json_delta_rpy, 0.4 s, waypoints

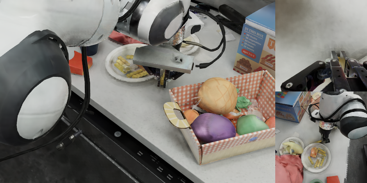R 780 29 18, 10 8 -99, -34 94 4, 11. Camera 154 -315 632, 61 42 -67, 56 -83 0

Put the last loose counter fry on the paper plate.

{"arm": {"position": {"x": -1.6, "y": 7.5, "z": 46.0}, "rotation": {"roll": 0.8, "pitch": -0.1, "yaw": -15.5}, "grip": 0.00}}
